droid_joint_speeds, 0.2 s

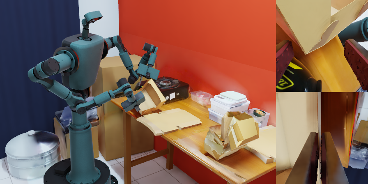R joints 131 -129 66 69 22 -87 -95, 317 115 58, -9 74 -66, -71 -51 -48, 1. L joints -120 -73 106 -132 -71 120 -1, 307 285 155, -14 -55 -82, -85 -36 38, 50. Camera 962 -1614 843, -32 88 -34, 94 34 0

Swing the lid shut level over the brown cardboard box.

[0.00, 0.00, 0.00, 0.00, 0.00, 0.00, 0.00, 1.00, -0.02, -0.03, 0.05, -0.02, 0.01, 0.00, -0.06, 0.43]
